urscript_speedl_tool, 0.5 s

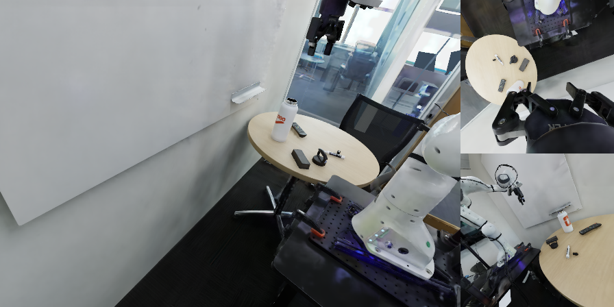R 315 91 793, 9 100 -2, -80 6 -59, 87. Camera 581, 11 55 83, 98 -19 0

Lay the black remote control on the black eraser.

speedl(in_tool([0.004, -0.075, 0.056, -0.03, 0.01, 0.11]), a=5)
rq_move(38)
